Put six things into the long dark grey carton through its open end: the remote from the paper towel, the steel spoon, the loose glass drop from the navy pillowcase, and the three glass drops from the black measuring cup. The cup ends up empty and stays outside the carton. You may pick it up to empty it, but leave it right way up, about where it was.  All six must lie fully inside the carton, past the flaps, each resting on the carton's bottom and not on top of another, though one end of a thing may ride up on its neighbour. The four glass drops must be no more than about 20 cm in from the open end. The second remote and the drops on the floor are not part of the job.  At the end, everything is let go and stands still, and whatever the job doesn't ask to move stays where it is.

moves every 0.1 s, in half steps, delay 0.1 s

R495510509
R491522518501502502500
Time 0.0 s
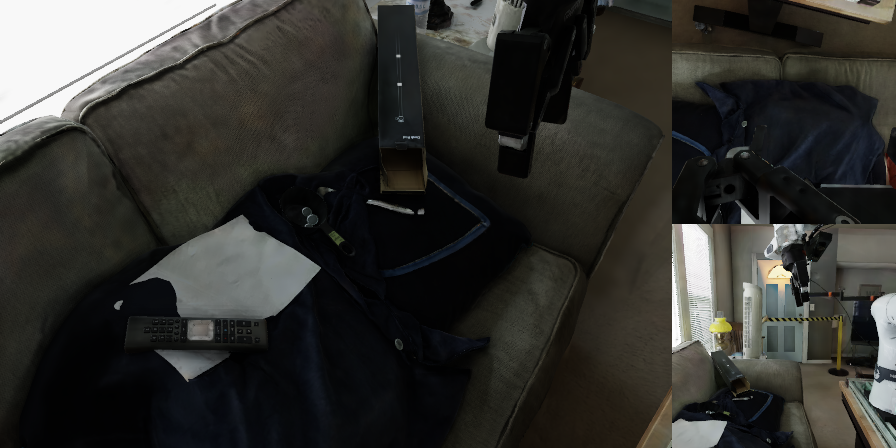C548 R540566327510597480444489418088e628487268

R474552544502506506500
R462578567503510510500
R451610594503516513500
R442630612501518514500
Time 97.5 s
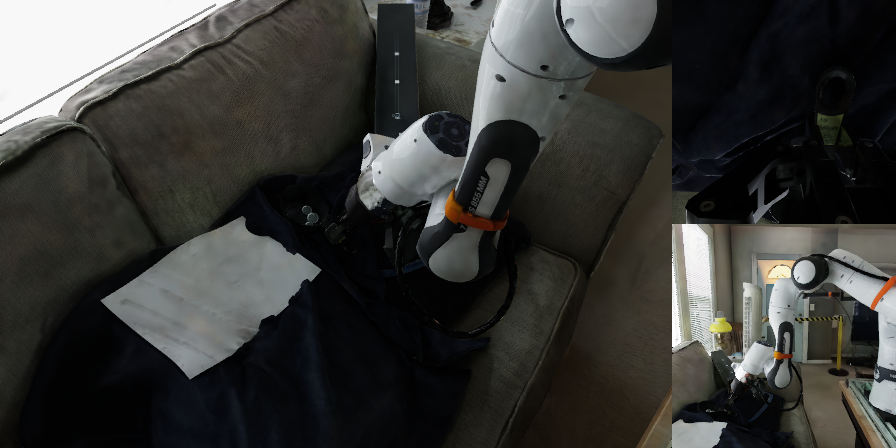C548 R502676405459587528436495423018e569534346

R543426506501474479490
R568424514503462469490
R588424526505452462490
R606438535506444457490
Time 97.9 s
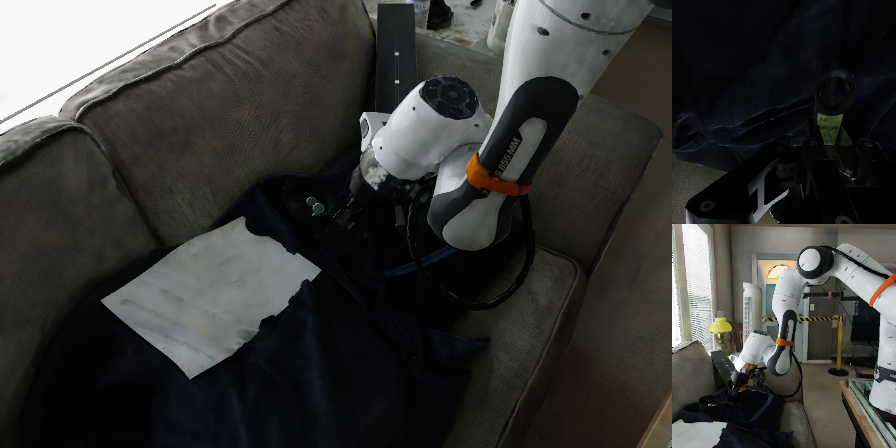C548 R509667406469592524449505414018e580526347

R610452540505440455490
R608464541505438455490
R602472540503438456490
R597474543503438456490
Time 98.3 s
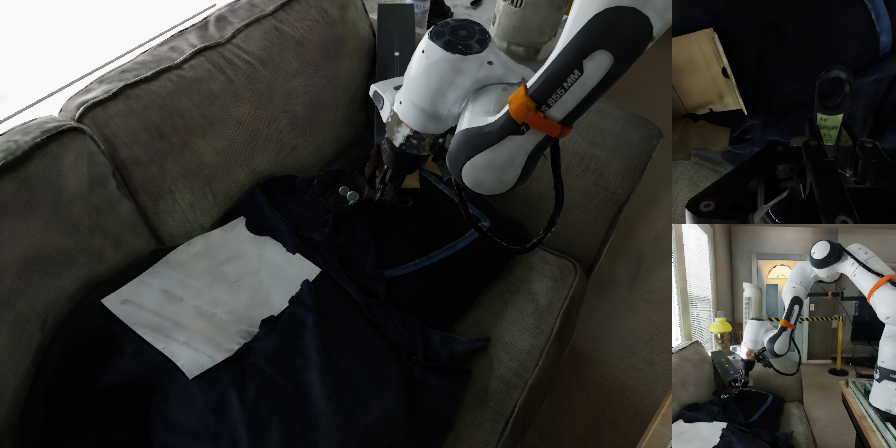C548 R525662412485597519474515405018e596519349

R595472547505440455490
R594468555506440457490e513480487
R595466562507440455490
R596468564507440455490
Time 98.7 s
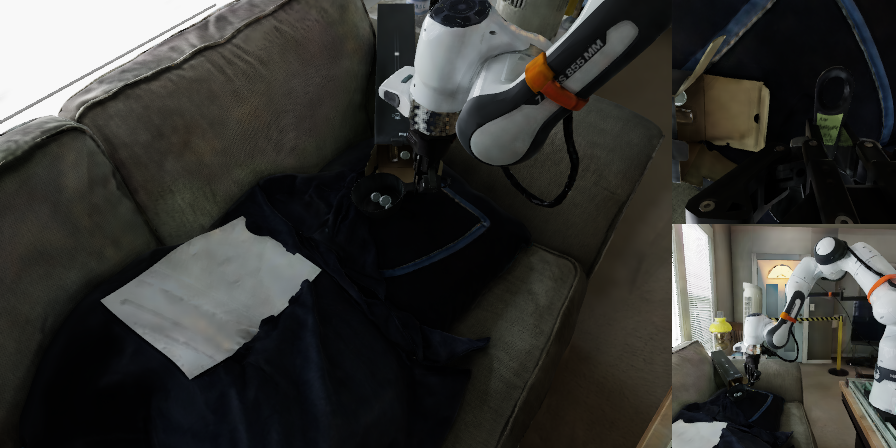C548 R543658417505598517512517402018e602516347

R598470567509440454490
R581474558514448450490
R560478549518456449490
R520484528528470446490
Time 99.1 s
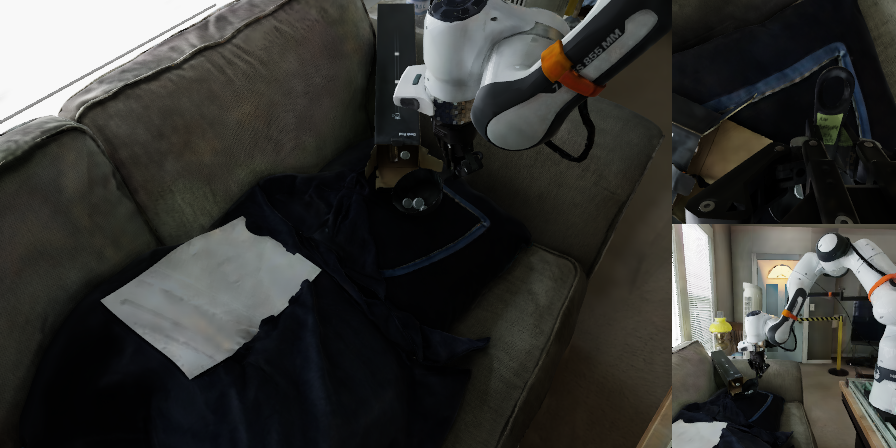C548 R559655423524594525541513410018e599513345

R486486511537480444490
R458486498545490445490
R443486490550496447490
R439490488550498451490
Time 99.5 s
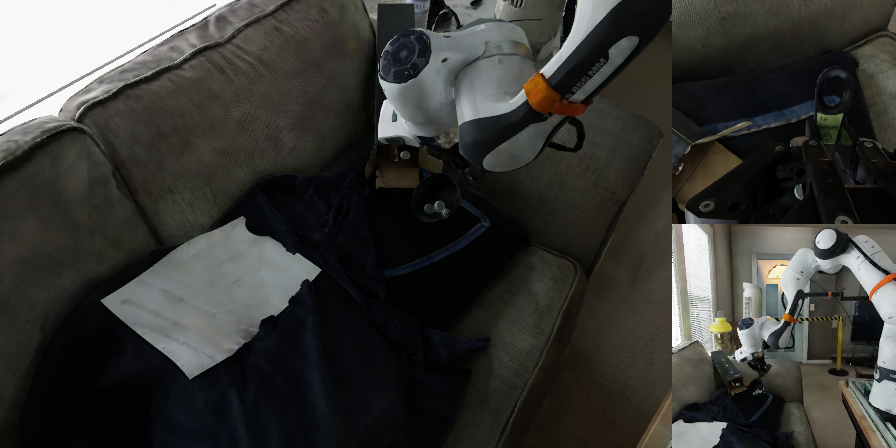C548 R558652420548577543553513416018e587514342

R440498492549498455490
R445508499542498460490
R449516500539500466490
R451522504534500469490
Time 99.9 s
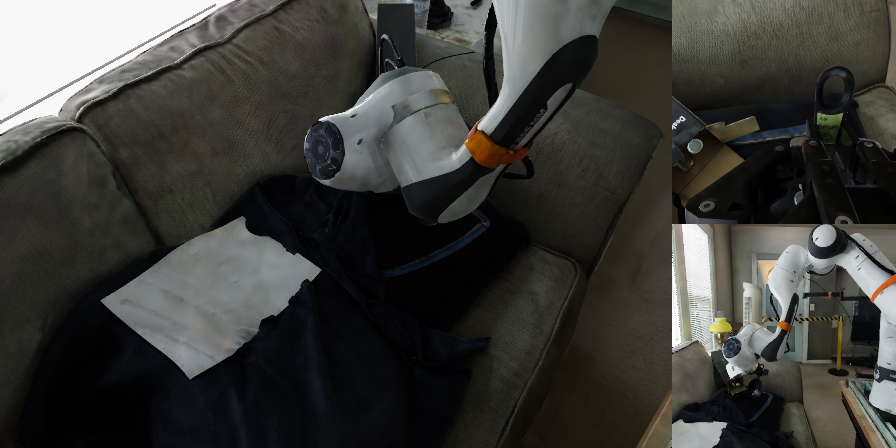C548 R551648414563552557558517420018e572519338

R453524505531500472490
R455524505529498476490
R455524505528498477490e423588491
R458524506525498480490e429586488
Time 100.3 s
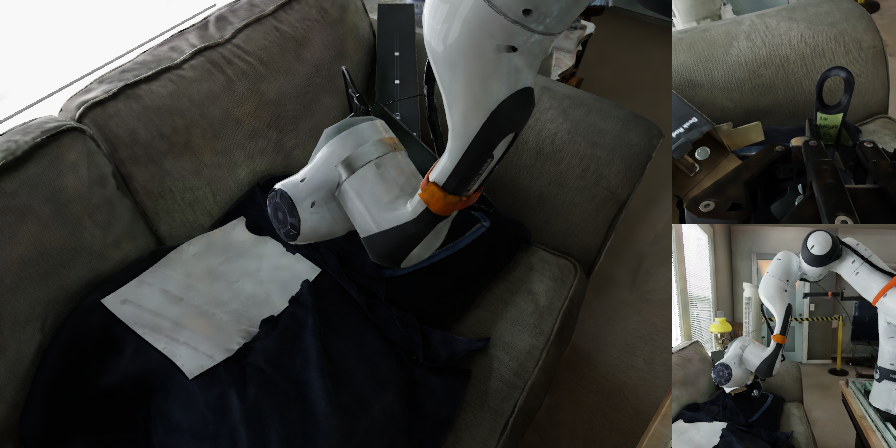C548 R548648412569535563561518423018e562526336

R460524504525500480490
R461524503522500482490
R464526501520502484490
R467530498520502486490
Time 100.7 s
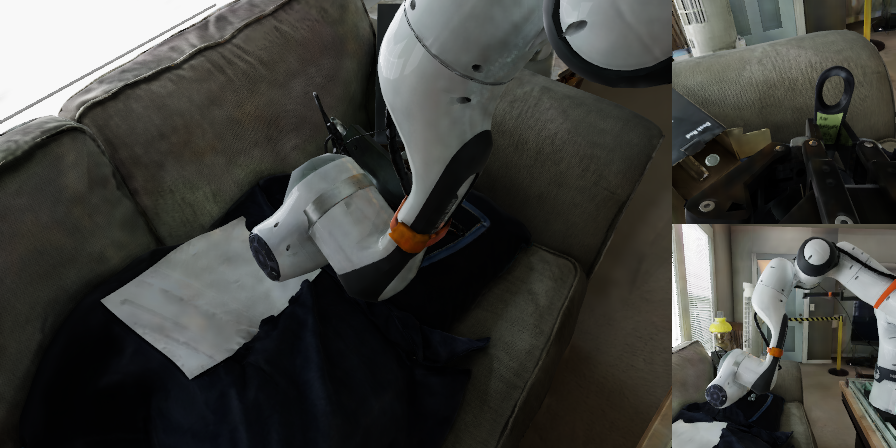C548 R543647410572518567564518426018e553535334

R469530497520502486490
R471532496520502486490
R471532496519502485490
R471534496518502488490
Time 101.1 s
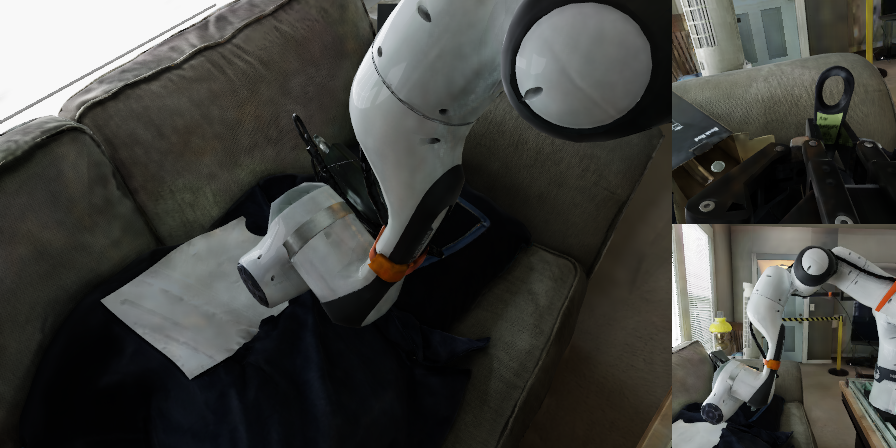C548 R540647408573506568566518427018e548542331

R473534496517502489490
R479534499512502493490
R483532501509502495490
R488530504507502499490
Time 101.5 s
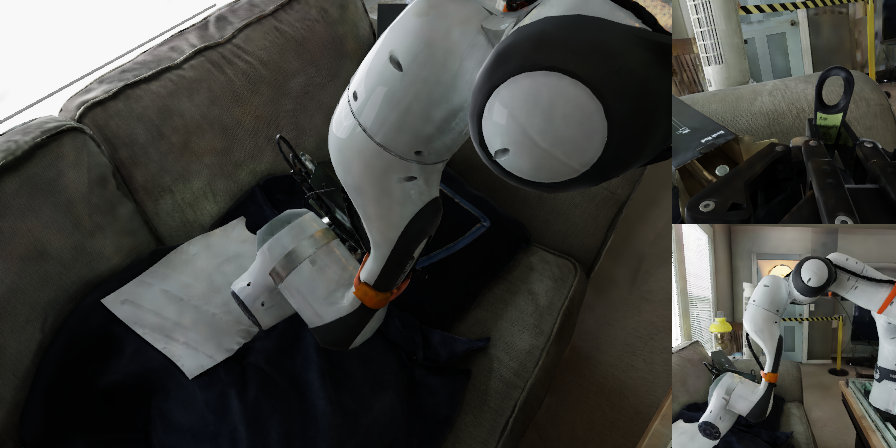C548 R538648406573498568568518429018e545548330

R492526506
R492526506
R492526506
R494526505
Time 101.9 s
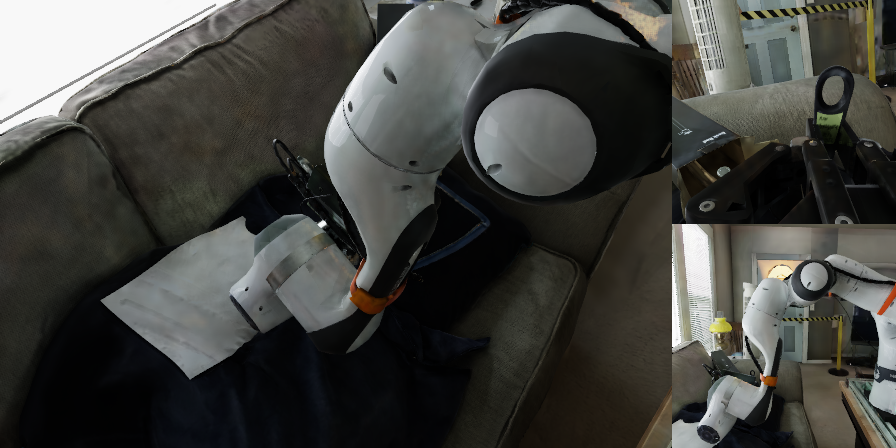C548 R537648407573497568567518429018e544551329

R494524502
R496518501
R497510500
hold
